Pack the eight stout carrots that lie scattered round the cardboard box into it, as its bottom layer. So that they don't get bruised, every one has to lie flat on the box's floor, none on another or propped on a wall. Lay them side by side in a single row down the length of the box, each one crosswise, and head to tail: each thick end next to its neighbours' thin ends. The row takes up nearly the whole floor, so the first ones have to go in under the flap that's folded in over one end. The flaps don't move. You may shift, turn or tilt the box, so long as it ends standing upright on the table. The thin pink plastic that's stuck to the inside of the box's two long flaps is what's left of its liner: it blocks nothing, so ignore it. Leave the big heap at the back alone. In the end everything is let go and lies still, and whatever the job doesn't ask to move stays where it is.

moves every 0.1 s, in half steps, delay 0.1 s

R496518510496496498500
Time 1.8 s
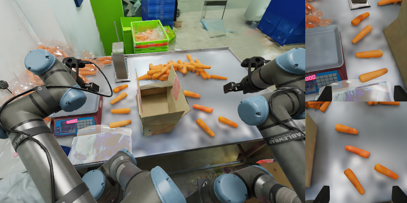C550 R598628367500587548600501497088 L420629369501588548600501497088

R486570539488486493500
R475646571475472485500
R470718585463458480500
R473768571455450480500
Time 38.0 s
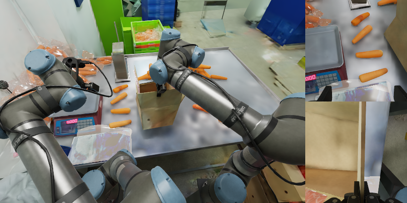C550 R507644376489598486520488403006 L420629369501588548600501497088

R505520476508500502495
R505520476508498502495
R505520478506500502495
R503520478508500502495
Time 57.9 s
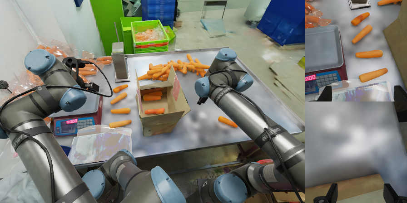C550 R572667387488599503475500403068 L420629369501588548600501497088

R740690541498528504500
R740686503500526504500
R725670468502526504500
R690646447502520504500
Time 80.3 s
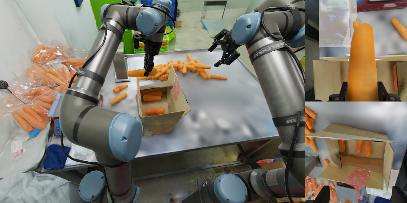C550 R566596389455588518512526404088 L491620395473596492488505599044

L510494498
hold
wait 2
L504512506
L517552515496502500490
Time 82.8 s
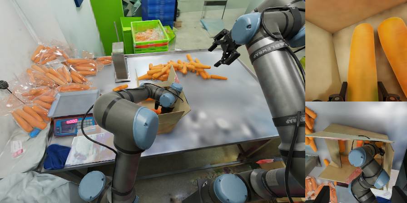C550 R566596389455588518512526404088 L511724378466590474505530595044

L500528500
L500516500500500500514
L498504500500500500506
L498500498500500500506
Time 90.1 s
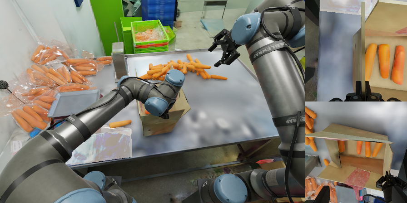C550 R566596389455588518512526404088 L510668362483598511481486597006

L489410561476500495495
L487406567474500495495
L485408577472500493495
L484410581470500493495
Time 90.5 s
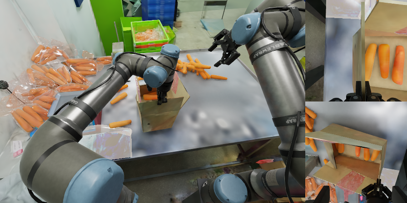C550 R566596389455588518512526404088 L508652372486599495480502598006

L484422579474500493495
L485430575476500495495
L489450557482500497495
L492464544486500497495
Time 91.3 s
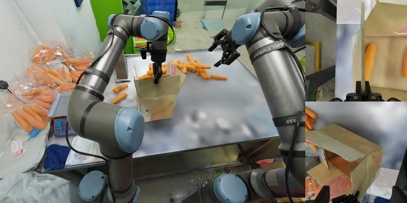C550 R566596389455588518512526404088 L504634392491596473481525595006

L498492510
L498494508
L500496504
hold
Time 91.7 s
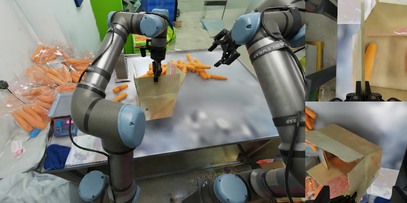C550 R566596389455588518512526404088 L504633393491595471481527595006

hold
hold
L498494506496500500495
L498490508
L497488512494500498495
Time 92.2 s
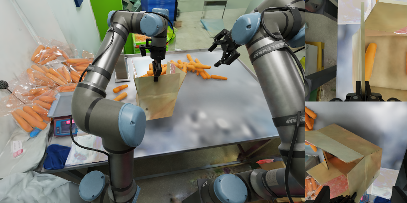C550 R566596389455588518512526404088 L504632394491595470481528594006

L498488510494500498495
L496488510494500498495
L498488510
L498492506
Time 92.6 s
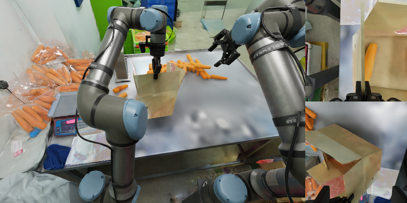C550 R566596389455588518512526404088 L503630396492594467481531593006

L500496504
hold
hold
hold
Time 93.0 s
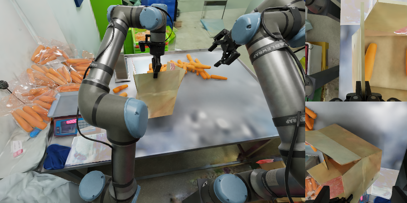C550 R566596389455588518512526404088 L503629396492594467481531593006

hold
hold
hold
hold
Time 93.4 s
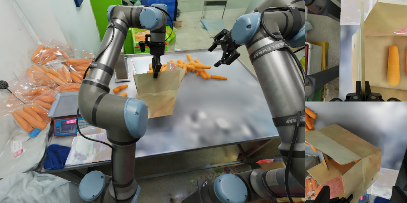C550 R566596389455588518512526404088 L503629396492594467481531593006

hold
hold
hold
hold
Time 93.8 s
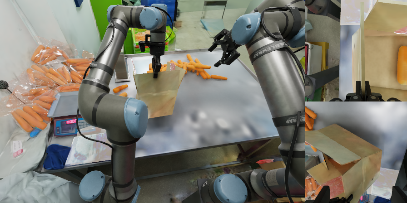C550 R566596389455588518512526404088 L503629396492594467481531593006

L502506490
L503512480504500500495
L507516472506500502495
L507516472508500502495
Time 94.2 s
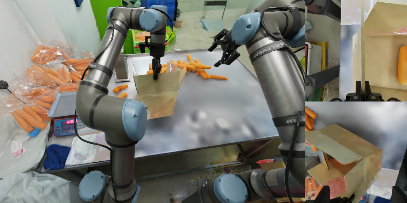C550 R566596389455588518512526404088 L503631394492594468481530594006

L507516472506500502495
L507516472506500502495
L509514472506500502495
L507514474508500502495
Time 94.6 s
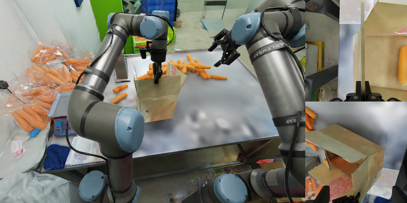C550 R566596389455588518512526404088 L505634389491596472481526595006

L507514474508500502495
L507516474508500502495
L507518474506500502495
L507518474506500502495
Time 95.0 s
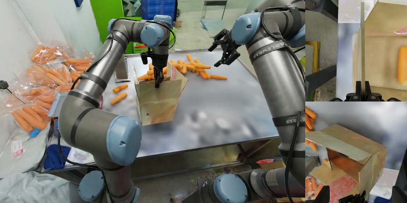C550 R566596389455588518512526404088 L506637384490597477481521596006

L507518474506500502495
L507518474508500502495
L507518474508500502495
L507516476506500502495
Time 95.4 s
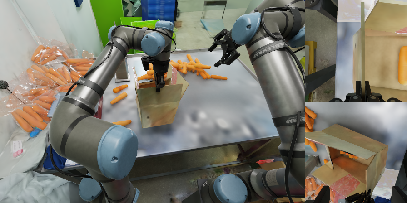C550 R566596389455588518512526404088 L507640379489598481480517597006

L507518476506500502495
L505520476506500502495
L507520474508500502495
L507520476508500502495
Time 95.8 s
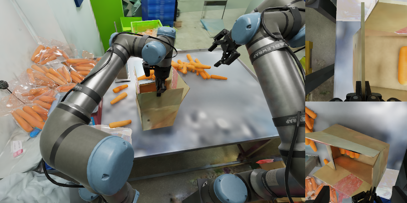C550 R566596389455588518512526404088 L507643375488598485480513597006

L507520476508502502495
L505520476506502502495
L505520476506500502495
L507520476506500502495
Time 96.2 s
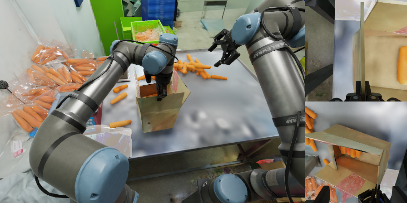C550 R566596389455588518512526404088 L508647370487599489480508598006

L507522480508500502495
L505524482508500502495
L505526482508500502495
L503528482508500502495
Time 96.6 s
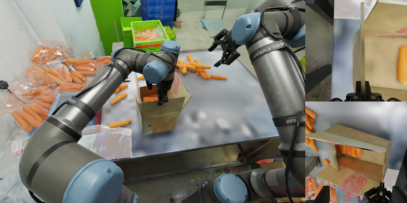C550 R566596389455588518512526404088 L509651366487599494480503598006

L505528484508500502495
L505528484510500502495
L505526484510500502495
L503526482508500502495
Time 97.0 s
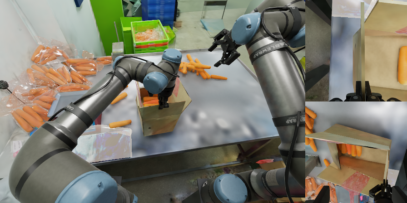C550 R566596389455588518512526404088 L510656363486599499480498598006

L503526488508500502495
L504530490508500504495
L504532492510500504495
L502532492508500502495
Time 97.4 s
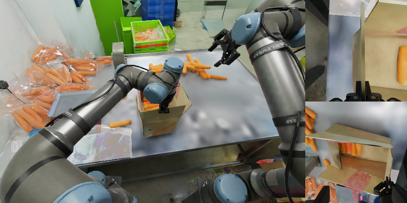C550 R566596389455588518512526404088 L511661360484599505480492598006

L502532492508500502495
L502532492508500502495
L504532492510500504495
L504530492510500502495
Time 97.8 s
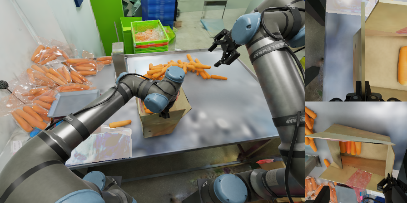C550 R566596389455588518512526404088 L511667359483598510480487597006

L504524494508500502495
L502518496
L500510500504500502530
L500506500502500500530
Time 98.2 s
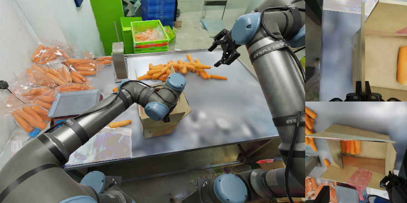C550 R566596389455588518512526404088 L511671358483597514480483596006

L500502500502500500530
L502502500500500500518
L500502500500500500506
hold
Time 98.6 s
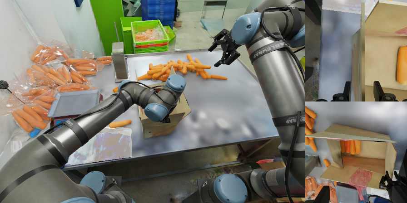C550 R566596389455588518512526404088 L511671358483597515480482596036

hold
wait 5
L502470494500500500533
L501440488500500500533
L503416484500500500533
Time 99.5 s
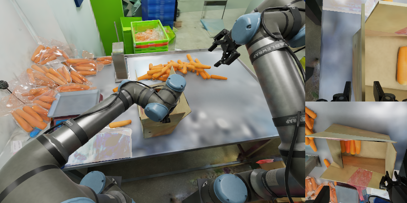C550 R566596389455588518512526404088 L511668357483597515480482596041

L503416484500500500521
L470422493498500502509
L434426503
L406430510496500502500
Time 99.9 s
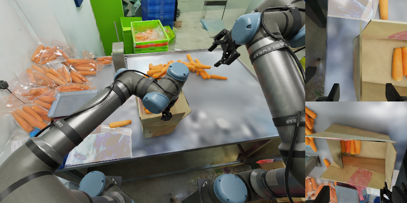C550 R566596389455588518512526404088 L508654355482597514480483596068

L406428512496500500500
L406430510494498500500
L406430510
L406430510496498500500
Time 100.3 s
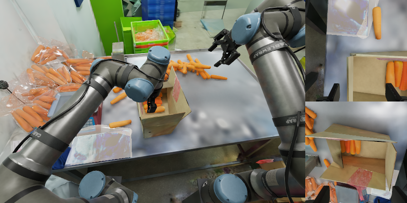C550 R566596389455588518512526404088 L491641357481598511480485597068

L408430510496500500500
L408430510496498502500
L408430510496498502500
L406430510
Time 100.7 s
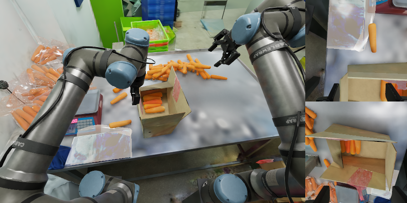C550 R566596389455588518512526404088 L474629359481598508479488597068

L406430510496500500500
L442456507
L476480503
hold
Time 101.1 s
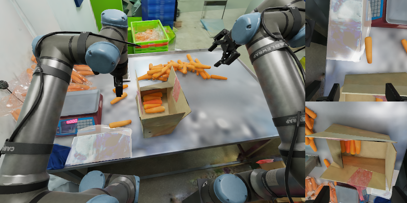C550 R566596389455588518512526404088 L460619361480598506478490597068

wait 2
L500508508
L497534530498498502500
L495574562494498502500
L488616589492498502500
L483654601490498502500
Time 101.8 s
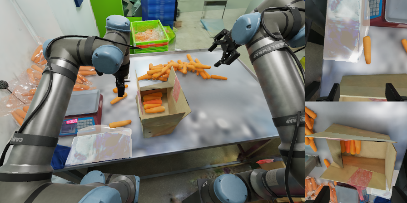C550 R566596389455588518512526404088 L460627368479598504478492597068

L477684603490496504500
L472708593488496505500
L467724576488496505500
L464730552486496503500
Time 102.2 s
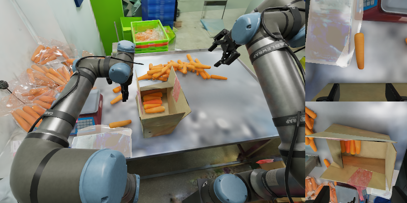C550 R566596389455588518512526404088 L456661386477597497476497597068

L463724526486496503500
L466706504488496503500
L469682487490498502500
L475650479492498502500
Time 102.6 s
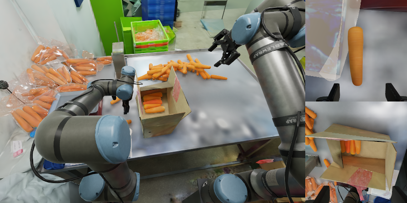C550 R566596389455588518512526404088 L450702390476596489474505596068

L479614477492498502500
L487570481
L494530490
L498506498
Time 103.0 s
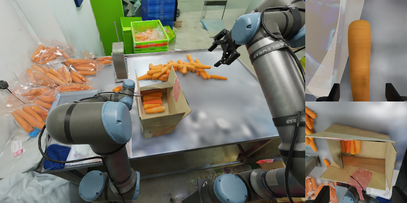C550 R566596389455588518512526404088 L447721387475596484473508596068

hold
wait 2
L494510498502500500500
L490522494506500502500
L488530491508500502500
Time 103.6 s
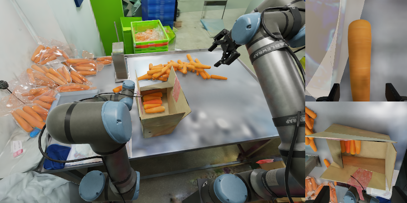C550 R566596389455588518512526404088 L446722387475596485472507596068

L490530490508500502500
L490530492508500502500
L488532493508500504500
L490528492506500504500
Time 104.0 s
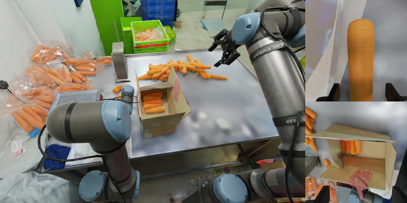C550 R566596389455588518512526404088 L444727385474596491472502596068

L492520494
L496514496
L496508498500500500460
L498504498500500500460
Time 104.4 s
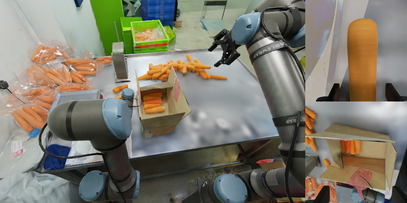C550 R566596389455588518512526404088 L443731384472596492472500596068

L498502500500500500460
L500502500500500500460
L500500500500500500462
L504494498500500500463
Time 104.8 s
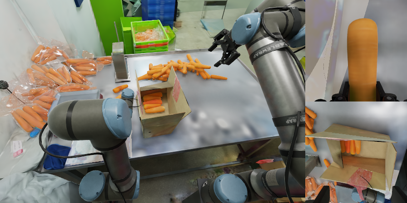C550 R566596389455588518512526404088 L443731384472596492472500596038

L502498500500500500463
L502496498
hold
hold
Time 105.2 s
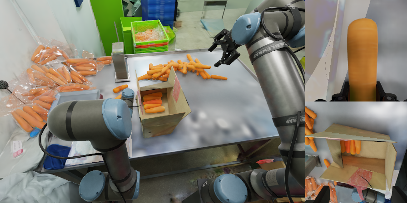C550 R566596389455588518512526404088 L443731384472596492472500596038

hold
L500478500
L500460500
L496424502
L490404500
L480380501502500498490
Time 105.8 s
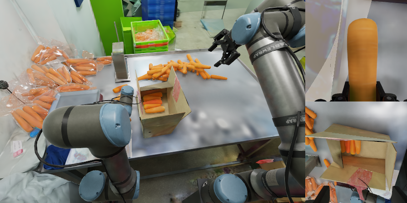C550 R566596389455588518512526404088 L443722384472596492472500596038

L474376497500502496490
L470372497500504496490
L470374497500504496490
L484372501500504496490
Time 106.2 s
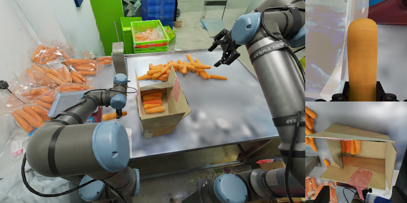C550 R566596389455588518512526404088 L438699383474596492474501596038

L498370502500504494490
L526374505500506494490
L544380506500506494490
L573394511500506496490
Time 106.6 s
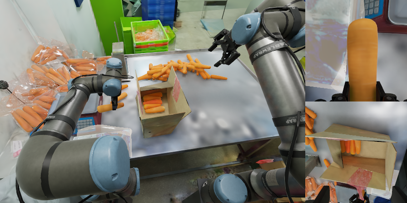C550 R566596389455588518512526404088 L439676383477597493477502597038

L587404512500504496490
L601418513500504496490
L605424513500504494490
L607426515500504494490
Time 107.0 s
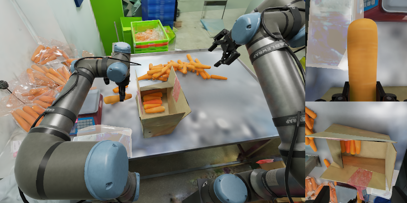C550 R566596389455588518512526404088 L455659386480598493480503598038

L607426515500504494490
L607426515500506496490
L609426513500506496490
L607426515500506496490
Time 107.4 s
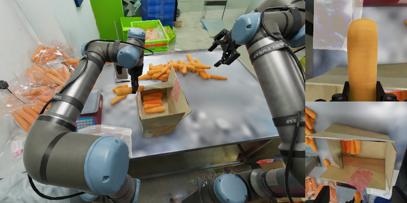C550 R566596389455588518512526404088 L475645388483598494483503598038

L609426515498504494490
L599434514498504496490
L593438512498504496490
L568456509
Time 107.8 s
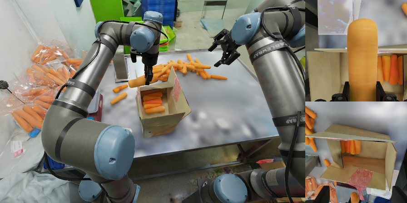C550 R566596389455588518512526404088 L494631391485599493486505599038

L550466506
L524486503
L512494501
hold
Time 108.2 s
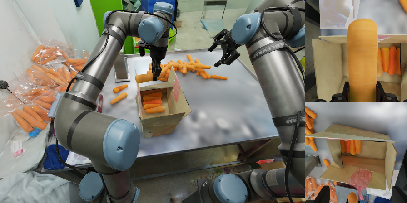C550 R566596389455588518512526404088 L502626392486599493487505599038

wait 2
L502514506
L509548524500500502490
L520602543500500506490
L529654557501500512490
